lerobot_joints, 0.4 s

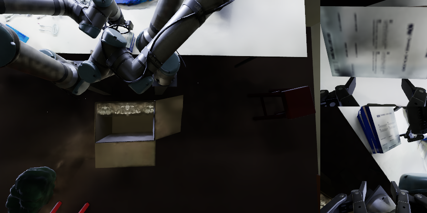R joints 43 -65 -133 -104 82 82, 35 -82 908, 49 -28 -82, 65 -51 56, 51. L joints -125 -90 -138 -29 93 160, 272 -36 815, 19 -6 -98, 27 96 -1, 88. Camera -246 -202 1634, 4 -7 -100, -1 -100 7
{"right_j1.pos": 43.1, "right_j2.pos": -65.2, "right_j3.pos": -133.5, "right_j4.pos": -103.7, "right_j5.pos": 81.9, "right_j6.pos": 82.1, "right_grip.pos": 59, "left_j1.pos": -125.1, "left_j2.pos": -90.5, "left_j3.pos": -138.3, "left_j4.pos": -28.6, "left_j5.pos": 93.3, "left_j6.pos": 160.5, "left_grip.pos": 100}

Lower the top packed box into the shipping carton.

{"right_j1.pos": 45.2, "right_j2.pos": -74.0, "right_j3.pos": -134.0, "right_j4.pos": -103.8, "right_j5.pos": 78.1, "right_j6.pos": 83.6, "right_grip.pos": 60, "left_j1.pos": -126.5, "left_j2.pos": -88.7, "left_j3.pos": -140.0, "left_j4.pos": -28.9, "left_j5.pos": 93.7, "left_j6.pos": 160.3, "left_grip.pos": 100}
